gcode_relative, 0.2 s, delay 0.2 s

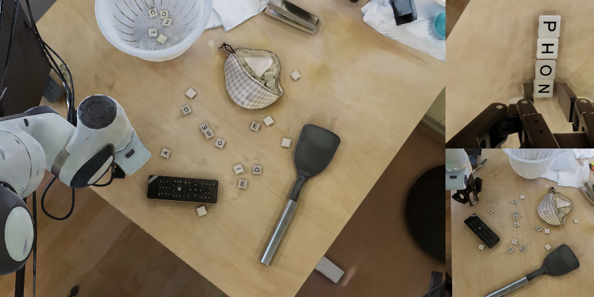R 474 -67 17, 0 0 -100, 100 -1 0, 32. Camera 123 -298 1421, 26 0 -97, 0 -100 0

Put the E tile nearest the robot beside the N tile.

G91 G1 X-0.4 Y-4.2 Z13.4 A0.0 B0.0 C0.0 S31.9
